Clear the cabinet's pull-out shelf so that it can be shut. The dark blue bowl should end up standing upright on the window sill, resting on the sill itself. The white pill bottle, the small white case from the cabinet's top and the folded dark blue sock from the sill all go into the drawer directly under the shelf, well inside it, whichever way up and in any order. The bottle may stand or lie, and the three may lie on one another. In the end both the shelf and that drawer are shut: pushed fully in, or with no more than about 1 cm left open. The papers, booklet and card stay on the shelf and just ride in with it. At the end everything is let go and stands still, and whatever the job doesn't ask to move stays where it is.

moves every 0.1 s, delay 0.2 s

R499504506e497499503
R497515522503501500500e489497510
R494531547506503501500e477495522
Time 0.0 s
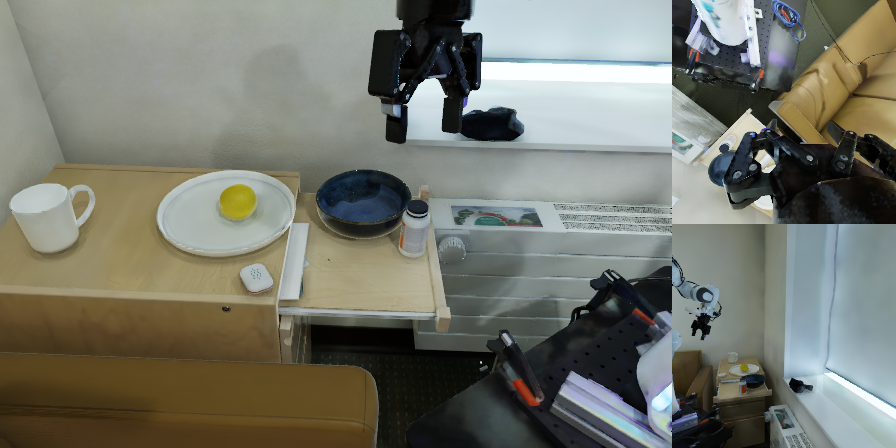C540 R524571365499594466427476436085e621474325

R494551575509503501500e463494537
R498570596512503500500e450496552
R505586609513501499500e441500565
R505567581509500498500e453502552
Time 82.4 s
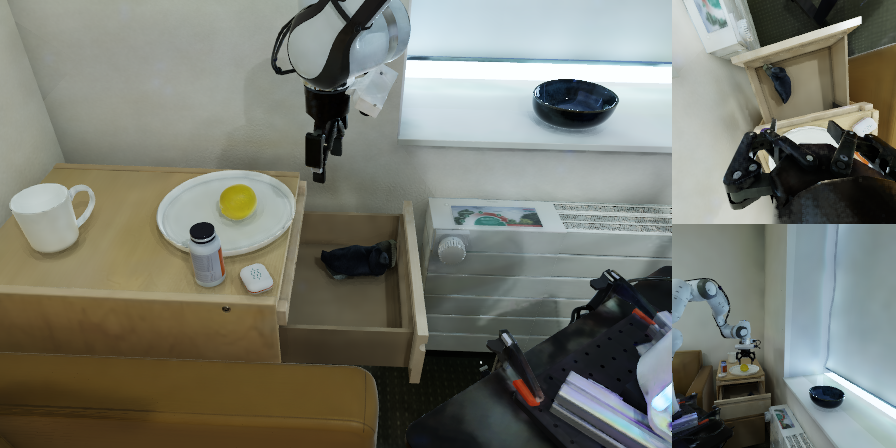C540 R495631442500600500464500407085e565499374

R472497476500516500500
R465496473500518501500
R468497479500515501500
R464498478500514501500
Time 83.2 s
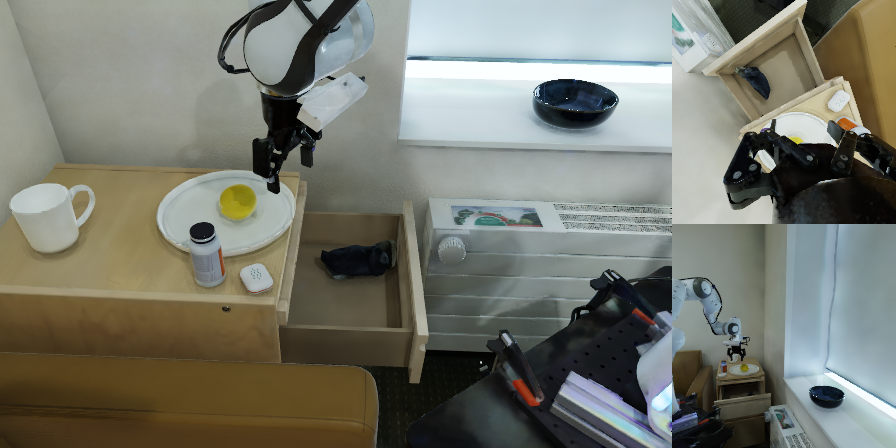C540 R481627427500600500444500417085e561498367

R459506480500515500500
R455506477500516500500
R461506482500513500500
R460506480500514500500
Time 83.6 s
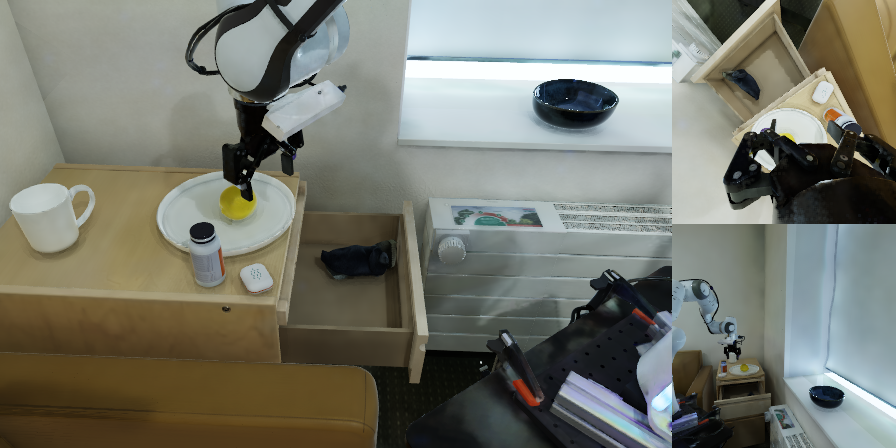C540 R472626420501600500435500424085e558500364

R460506480500515501500
R460505480500515501500
R462506481500513501500
R470506487500510500500
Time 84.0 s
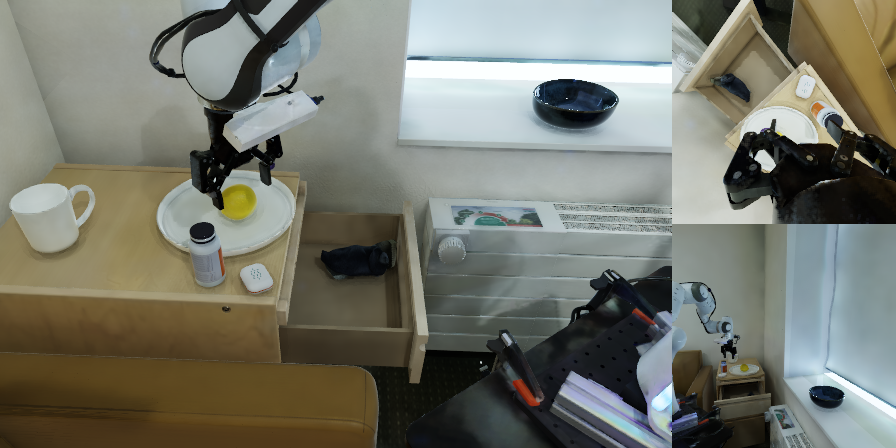C540 R462625412500600500426500433085e553503361

R474507490500509500500
R476507492500509500500
R477507492500509500500
R478507492500508500500
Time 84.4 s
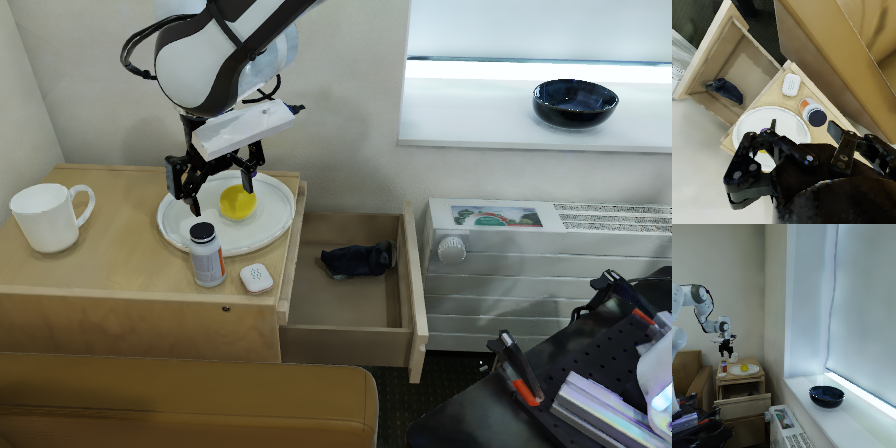C540 R456625408501600500422500438085e550505359

R480507492500507500500e489514499
R481506492500507501500e490513499
R482506493500507501500
R482506492501506500500
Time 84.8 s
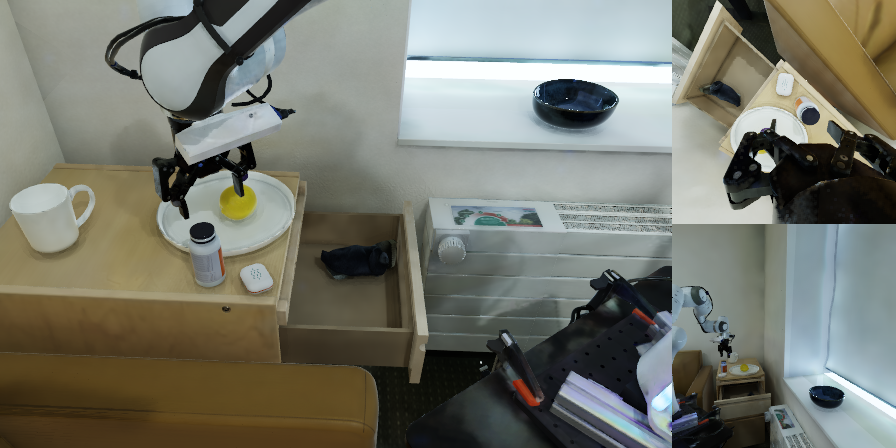C540 R453625406501600500419500441085e549507359

R483507492500505500500
R485507494500504500500
R487508496500504500500
R489508497500504500500
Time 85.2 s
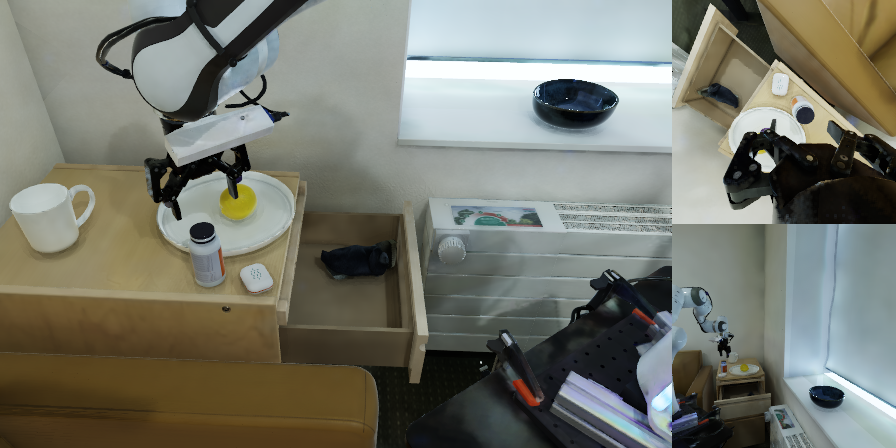C540 R451624405501600500418500443085e548508359

R490507497500504500500
R490507497500503500500
R491506497
R493505498
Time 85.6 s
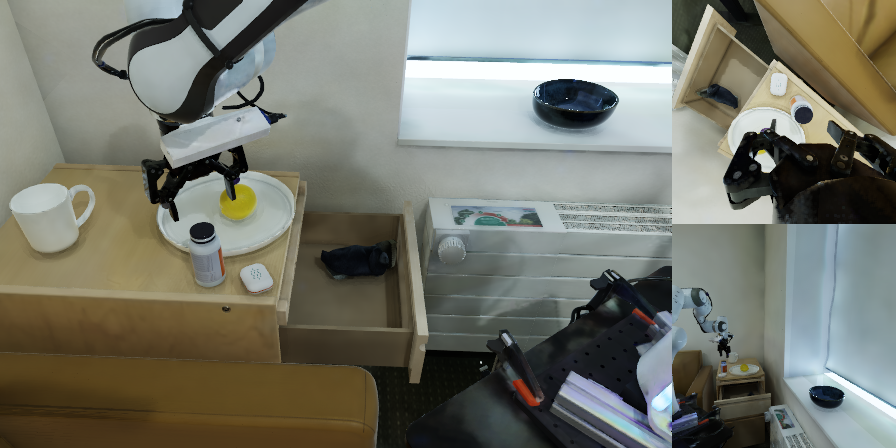C540 R450625405501600500417500445085e547509358

R496503498
hold
hold
R501498500
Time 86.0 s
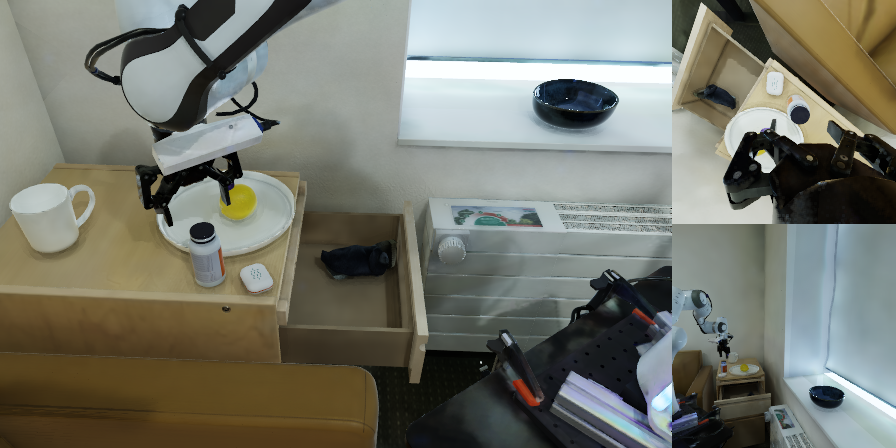C540 R448627404501600500416501446085e546511358

R501498500
R502498500
R502499500
R502499500
R502499500
R502499500
R502499500
R502499500
R502499500
R502499500
R502499500
R502499500
R502499500
R502499499
R502499499
R502506499
R501512499
R500524499
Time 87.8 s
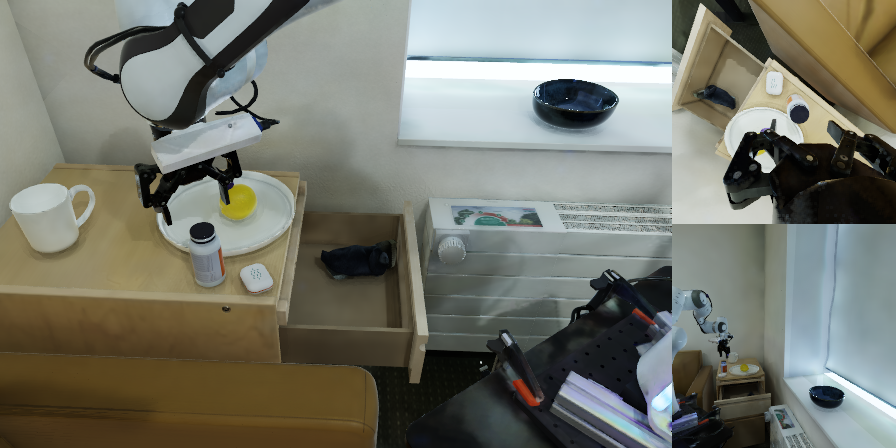C540 R448627404501600500416500446085e546511359

R498533499
R495532501
R492534502502499503500
R490531502502499503500
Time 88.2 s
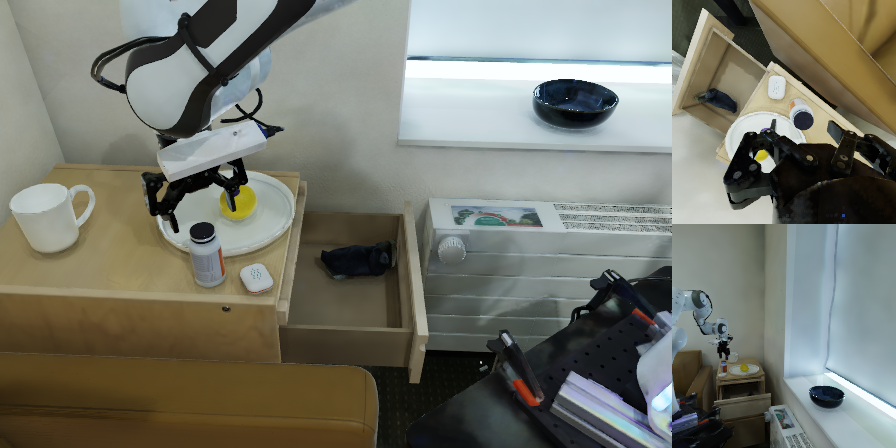C540 R450632403503600498416502446085e545512359

R489528501501499503500
R489525501501499503500
R488521501501499503500
R488517502501499503500
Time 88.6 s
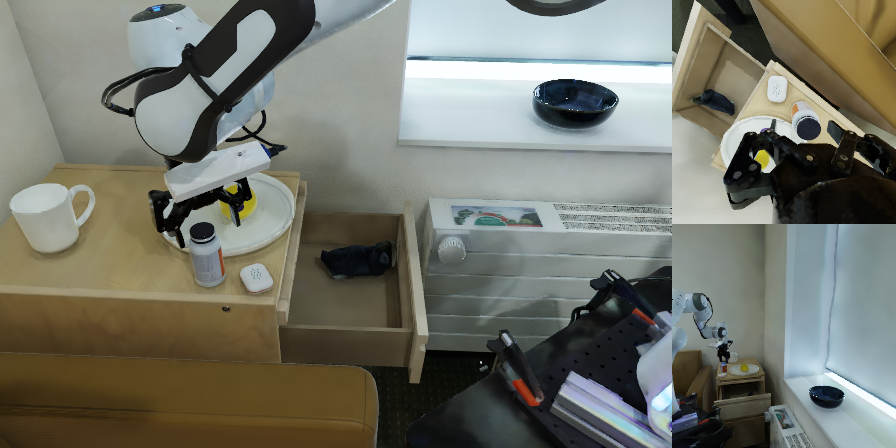C540 R451638403503600499416502446085e544515359

R487515502501499503500
R487515502501499503500
R486517502501499503500
R486518502501499504500
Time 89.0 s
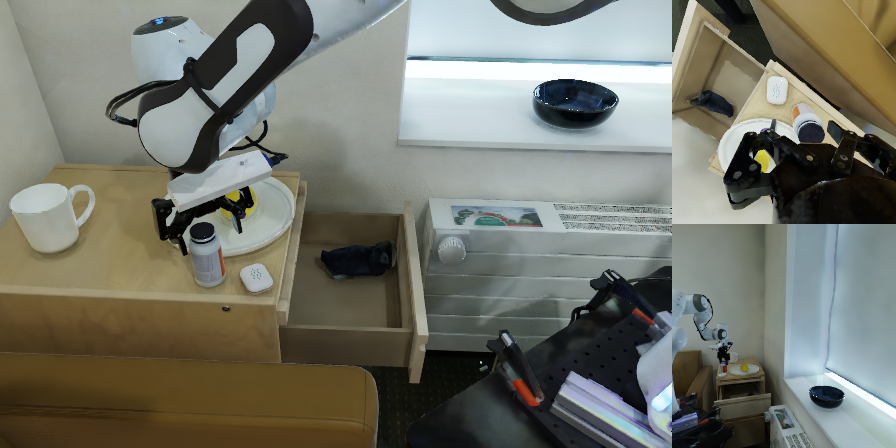C540 R451641403503600499416502446085e543516359

R486516502501499504500
R486514502501499503500
R487511502501499503500
R486509503501499503500
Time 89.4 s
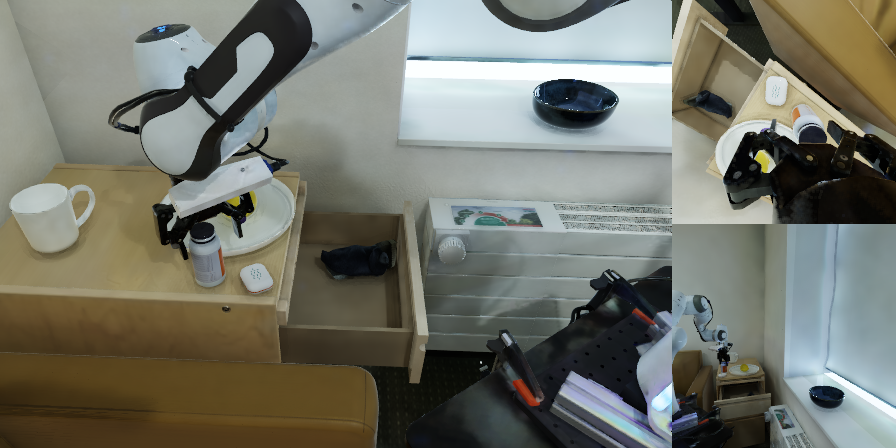C540 R451643403503600499416502446085e542517359

R486508503501499503500
R486508503501499503500
R488508502
R491507502500500502460
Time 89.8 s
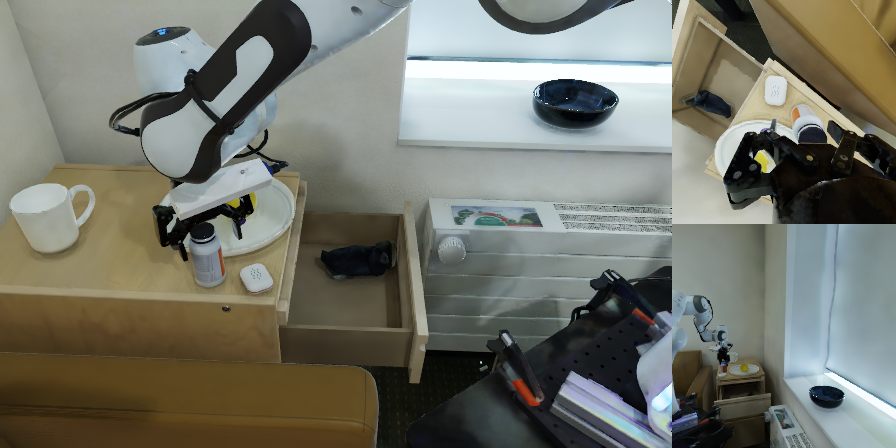C540 R450644403502600500416501446085e542518359

R495504502500500501460
R497501502500500501460
R499498501500500500460
R500497500500500500460
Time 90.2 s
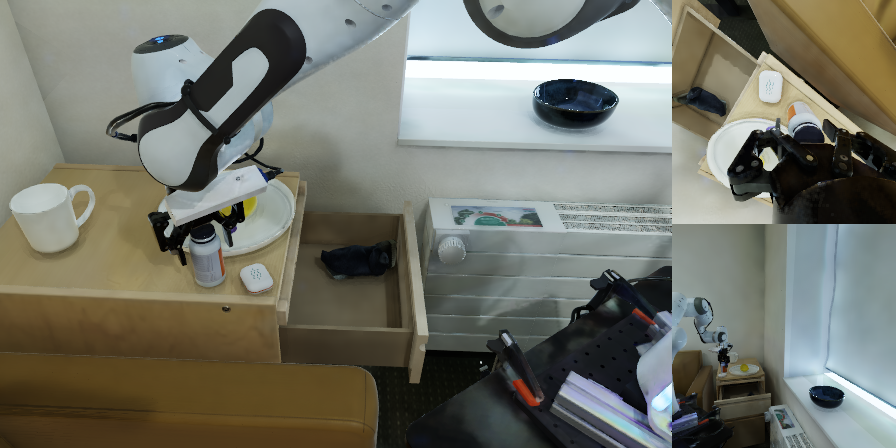C540 R448646404500600500416500446063e541520360

R501498499500500500460
R502499498500500500460
R502499498500500500460
R503499499500500500460
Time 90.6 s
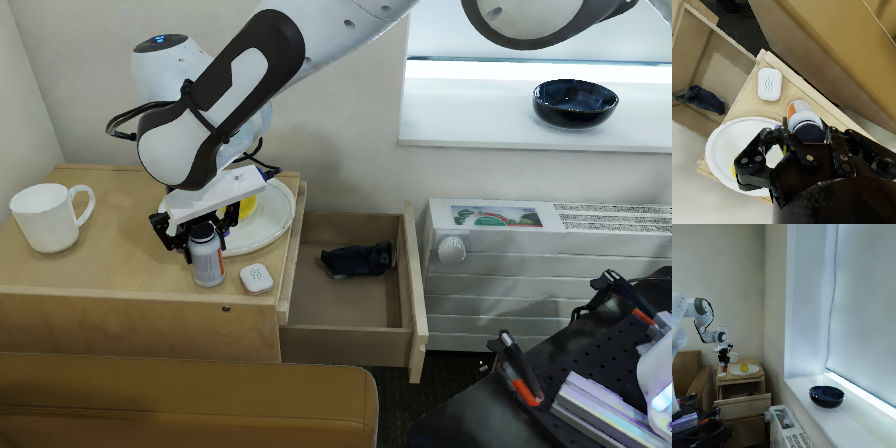C540 R447646404500600500416500446051e541521360

R503499499
R503499499
R503499499
R503499499
R503498499
R502498499
R502498499
R502498499
R502498499
R501498499
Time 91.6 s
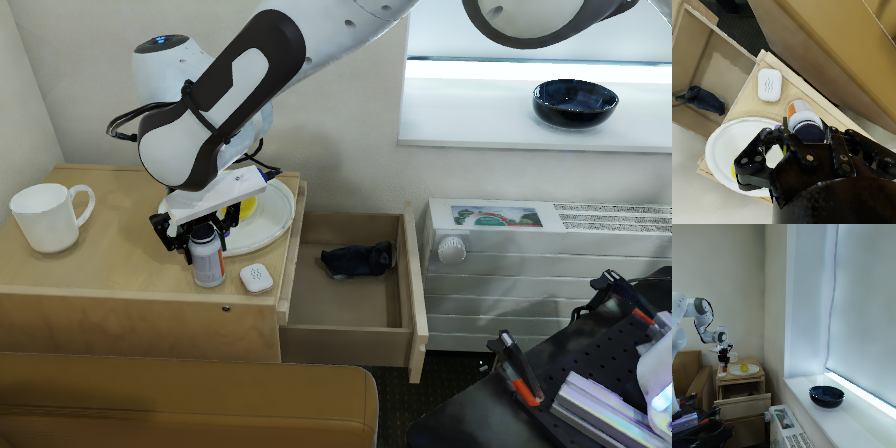C540 R447646404500600500416500446051e541520360

hold
hold
hold
hold
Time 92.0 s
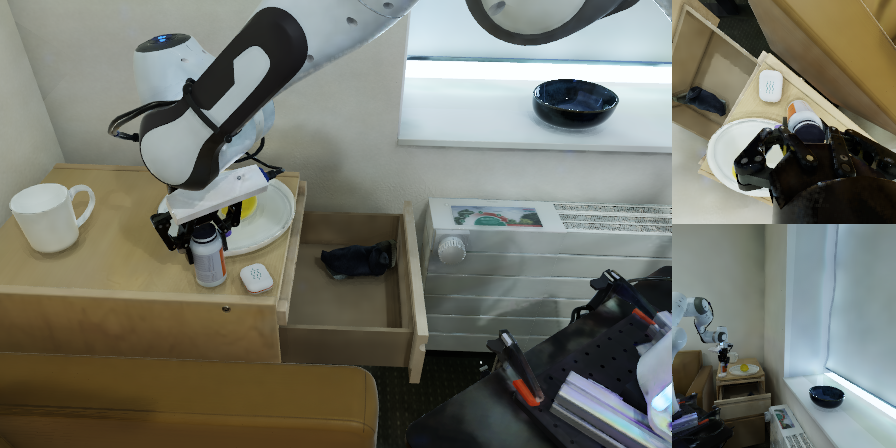C540 R448645403500600500416500446051e541520360

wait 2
R500484500500504499490
R500468501500508499490
R514464506500512499490
R530465511500515498490
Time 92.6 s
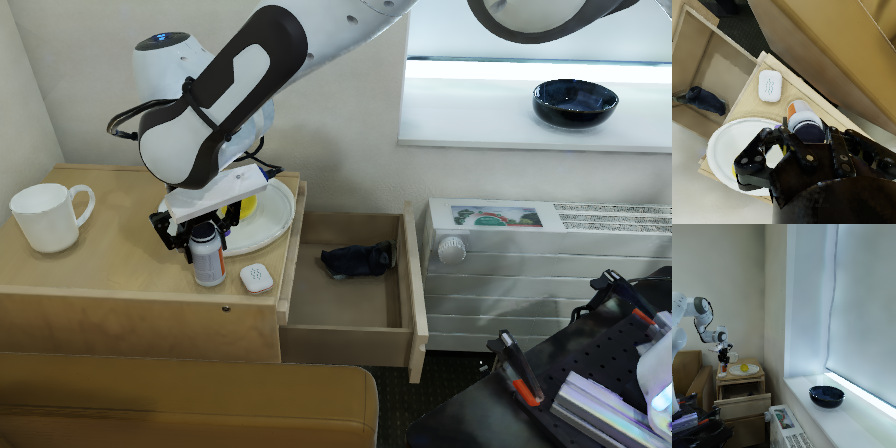C540 R447643403499600500415499447051e542518360

R543473514500517497490
R552483515499517497490
R554491515500516498490
R553496515500515499490
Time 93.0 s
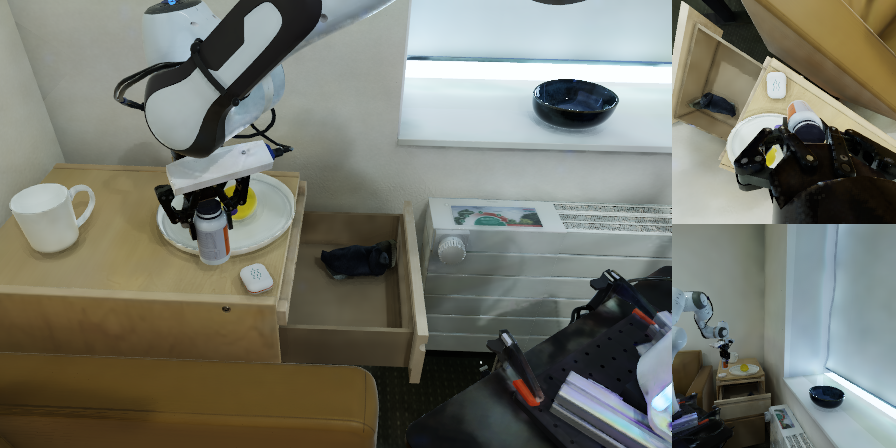C540 R454634408499600500409499458051e546510359

R542498512500512499490
R541498512500513500490
R540497514500513500490
R544497517501514500490
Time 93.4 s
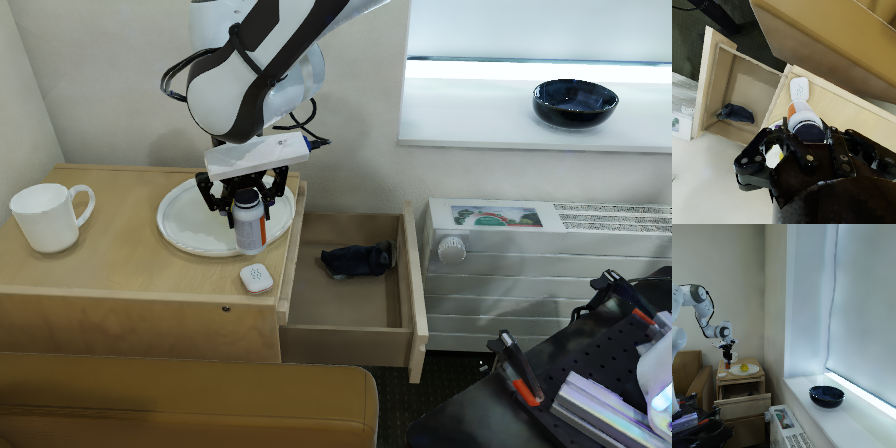C540 R468634412500600499405500467051e552504359

R536496514501512500490
R537496515501512500490
R538495515500513501490
R542496517500514501490
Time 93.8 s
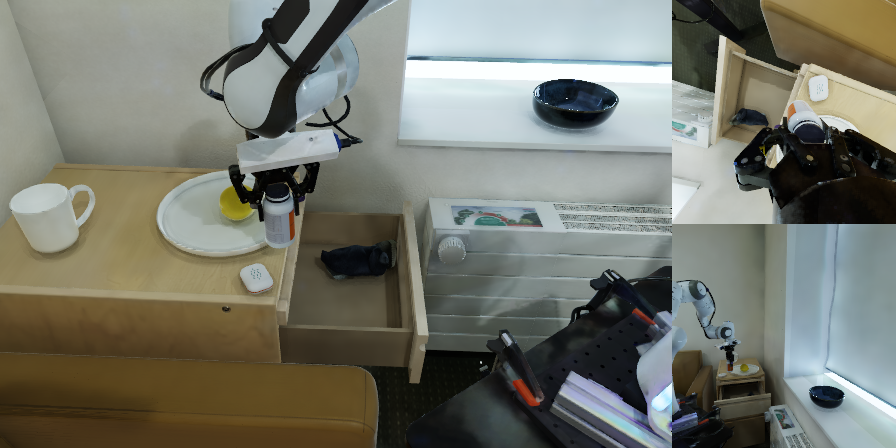C540 R479634416501600500403501477051e556499360

R535496515500512501490
R536499515501512500490
R536501515501513500490
R539504517501514500490
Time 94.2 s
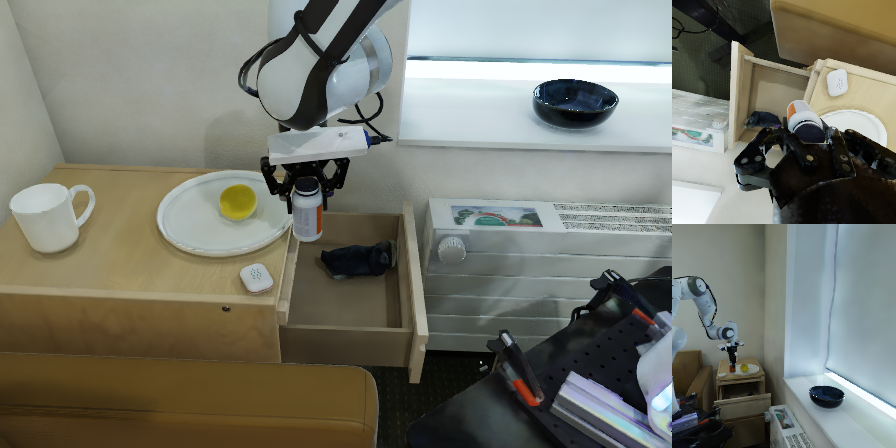C540 R491634421501600499401500486051e560496361

R531504515501512501490
R526514514501510501490
R521524512501509501490
R520534511500508500490
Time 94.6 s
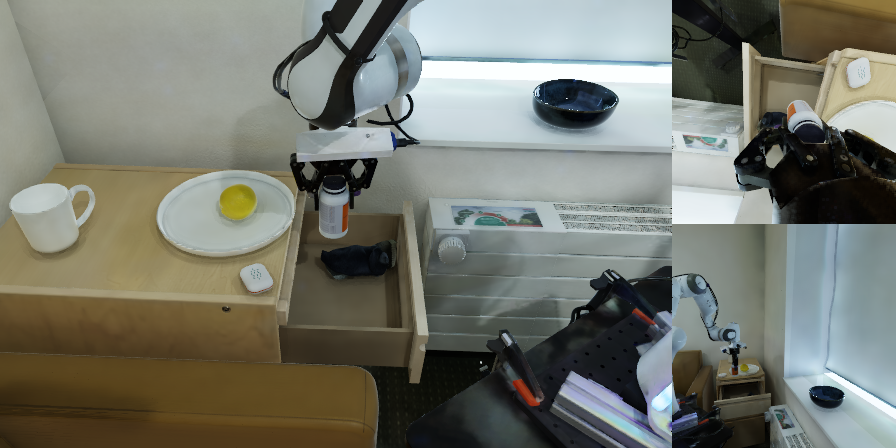C540 R502637424501600500400500496051e563494362

R513530510500506500490
R505537509500504500490
R498543509
R494550508
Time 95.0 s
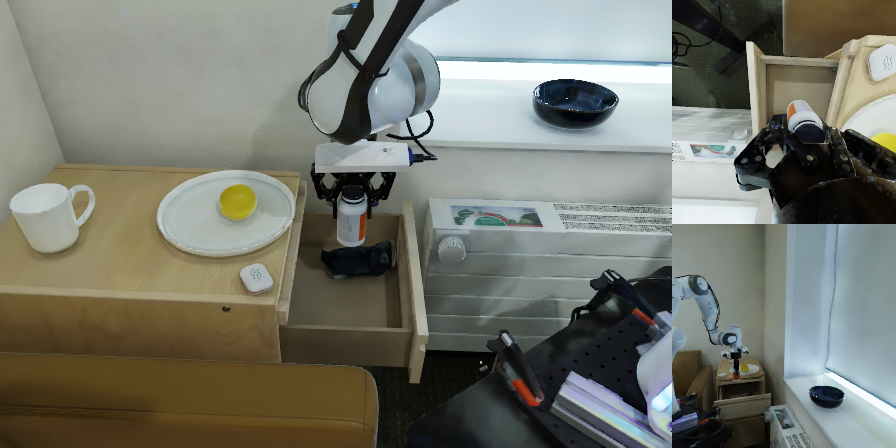C540 R508643425501600499400501503051e562496364

R493544508
R491547510
R489548511
R488553512
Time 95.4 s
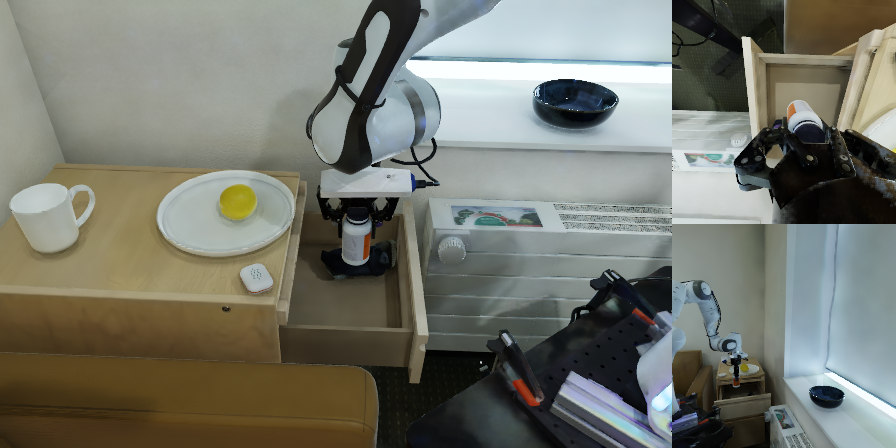C540 R510656424501600499400501504051e557503368

R488545512
R489548512
R488549511
R488548511
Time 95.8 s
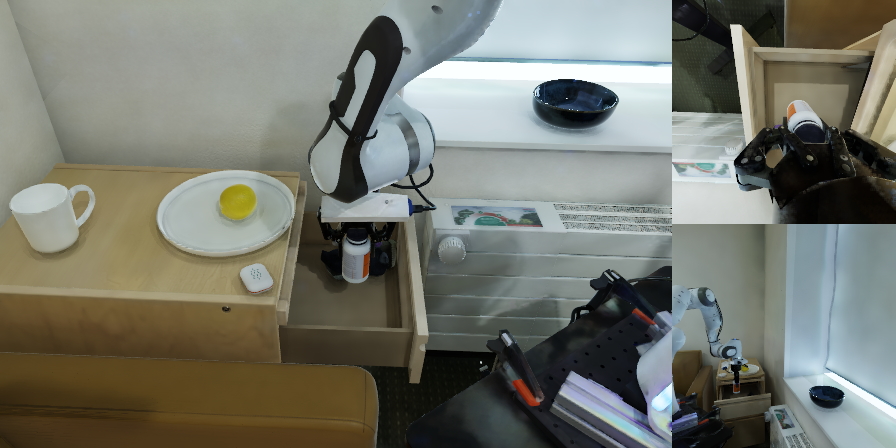C540 R510666425501600500400501504051e553510372

R488546510
R489536510
R489531510
R489527509
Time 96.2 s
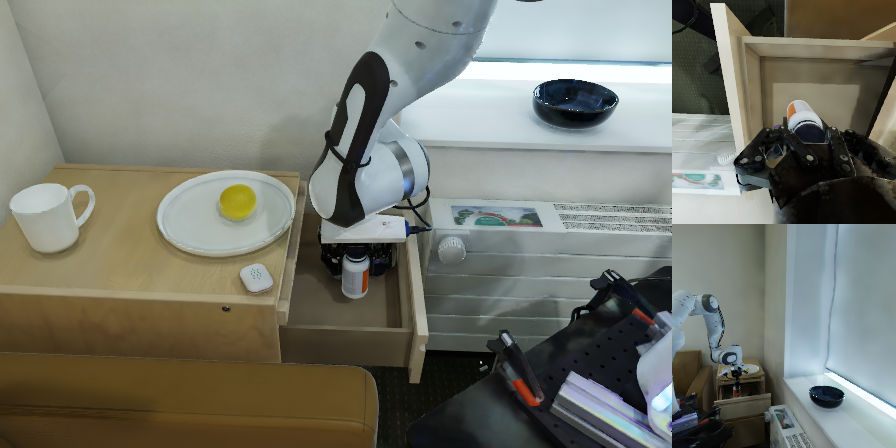C540 R510677425502600500400502504051e549518375

R489525509
R489524508
R490523508
R490521508
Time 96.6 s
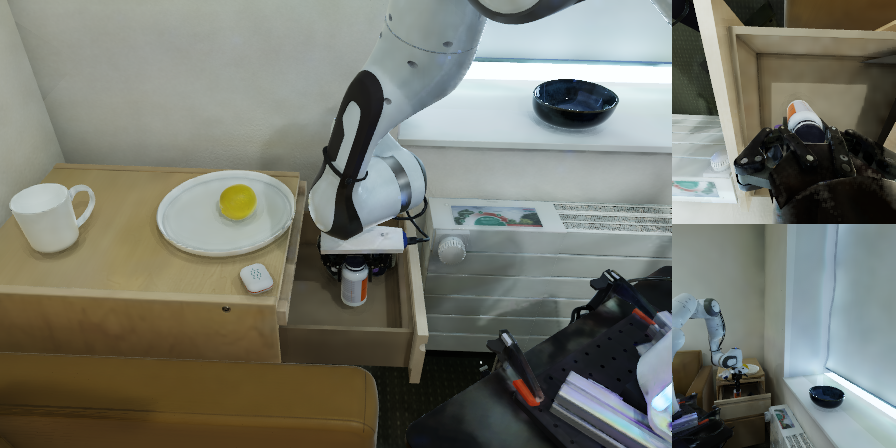C540 R510683425502600500400502504051e548523377

R490521508
R491520507
R491519507
R491516507
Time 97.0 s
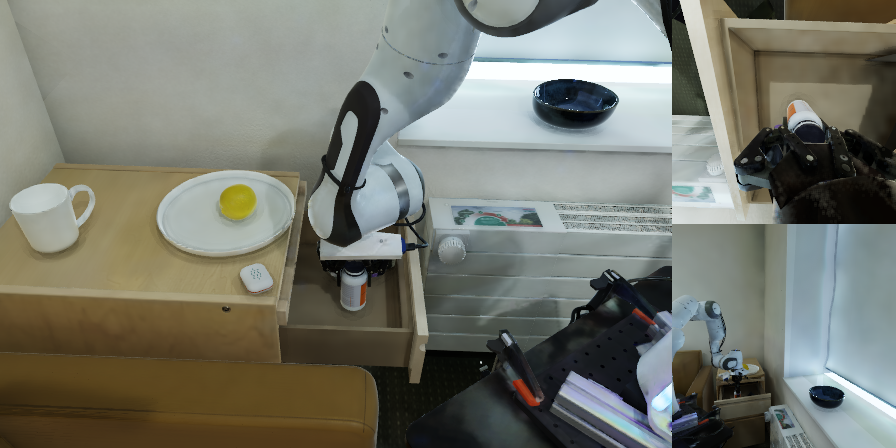C540 R510686426502600500400502504051e547526378

R491513507
R491511507
R491510506
R493509506
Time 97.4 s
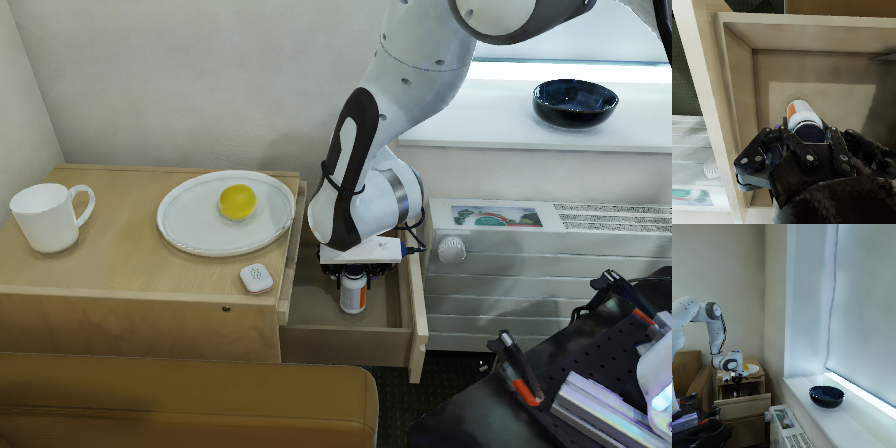C540 R509688426501600500400501504051e547528379

R496507504
R498504502
hold
hold
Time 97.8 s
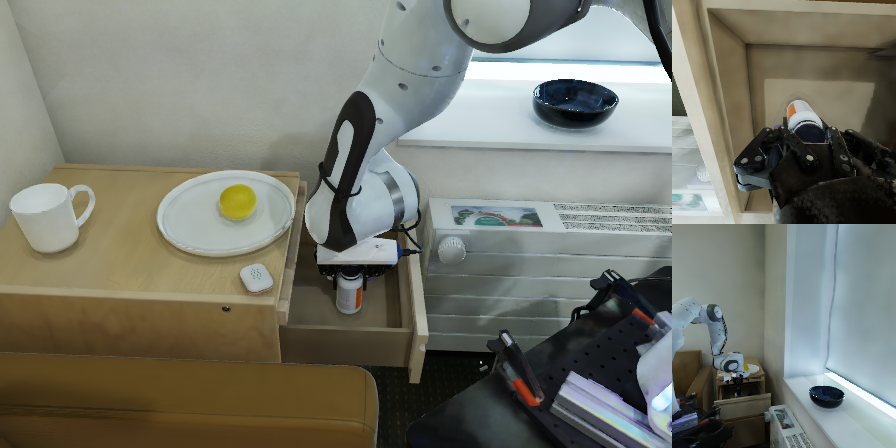C540 R508690427500600500400500504051e546530380

R500498498
R501498498
R501498499
R501498499
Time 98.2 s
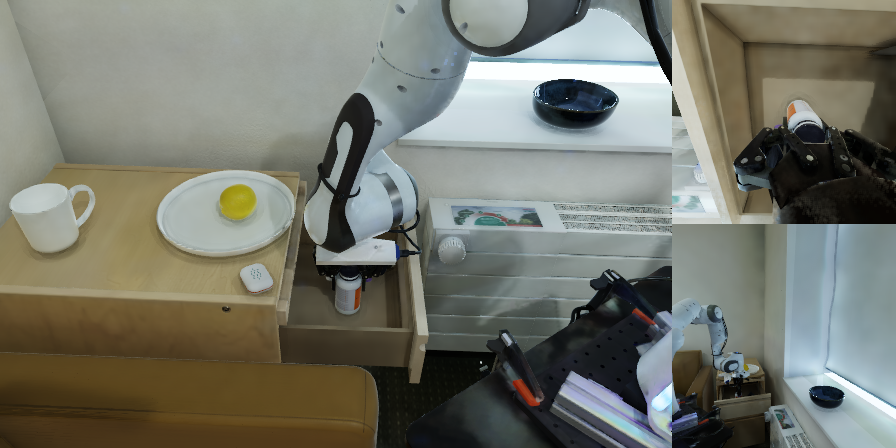C540 R507690427500600500400500504051e546531380

R501498499
R501498499
R501498499
R501498499
R501498499
R501498499
R501498499
R501498499
R501498499
R501498499
R502498499
R502499499
R502499499
R502499499500500500524
R502499500500500500524
R501499500500500500524
R501500500501500500518
R501501500501500500509
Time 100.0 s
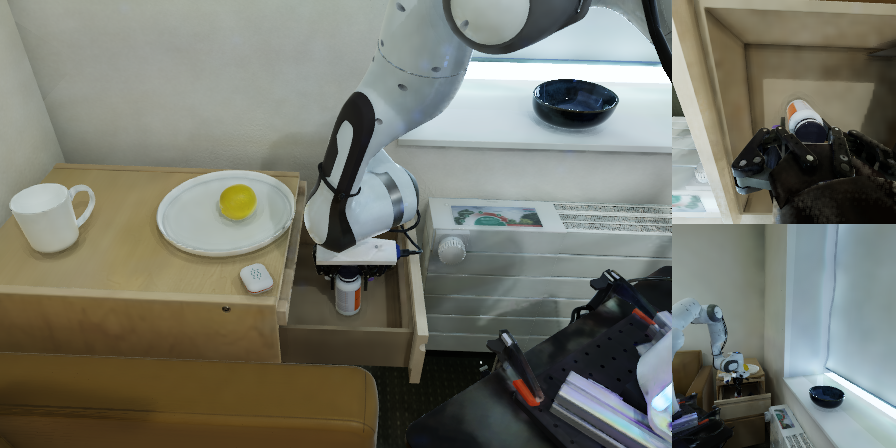C540 R507690427500600499400500504067e546530380

R500501501
R500501501
R500501502
R499501502
